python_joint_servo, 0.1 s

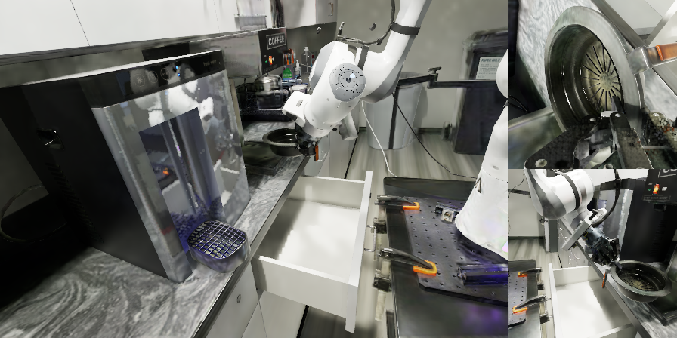R joints -35 1 21 -152 -117 146 61, 451 -187 310, 44 -63 -64, -33 55 -77, 15. Camera 278 533 626, 38 -80 -46, -92 -36 -14
arm.servo_j([-0.615, 0.025, 0.359, -2.655, -2.034, 2.553, 1.058])
arm.gripper.move(0.015)

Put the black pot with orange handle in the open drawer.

arm.servo_j([-0.551, -0.063, 0.425, -2.745, -1.733, 2.440, 0.992])
arm.gripper.move(0.000)
